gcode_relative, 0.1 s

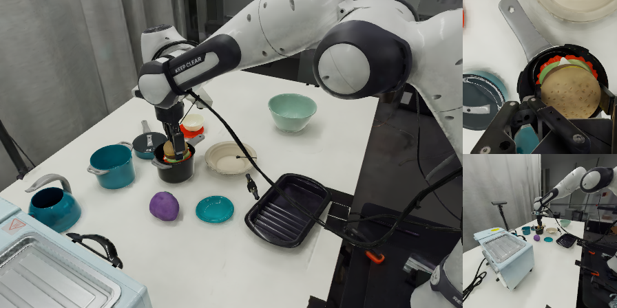R 718 -140 89, -2 0 -100, -75 66 2, 67. Camera 257 481 682, 33 -71 -62, -91 -42 0

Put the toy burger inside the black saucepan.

G91 G1 X-0.3 Y-0.2 Z-4.2 A0.0 B0.0 C0.0 S27.9
